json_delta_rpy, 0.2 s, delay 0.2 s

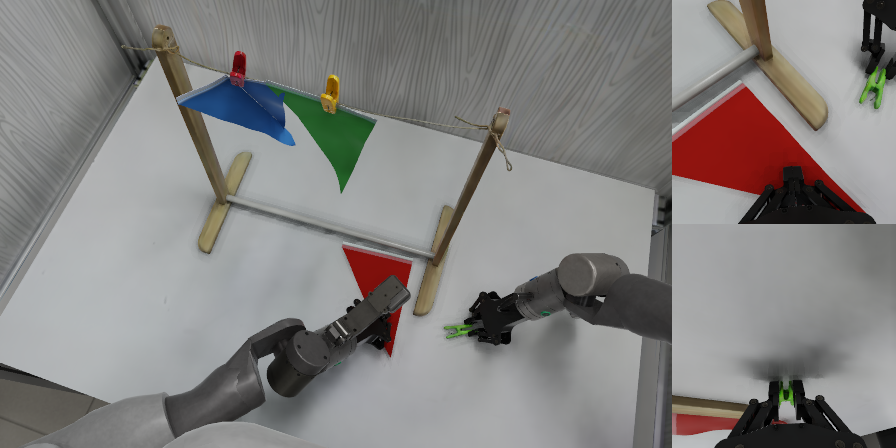R 387 -144 13, -21 37 -90, -87 -49 0, 13. L 360 6 12, 58 -39 -71, -56 -83 0, 0. Camera 134 23 897, 38 13 -92, 31 -95 0

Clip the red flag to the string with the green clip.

{"right": {"grip": 0.12}, "left": {"position": {"x": -11.7, "y": 0.7, "z": -0.1}}}
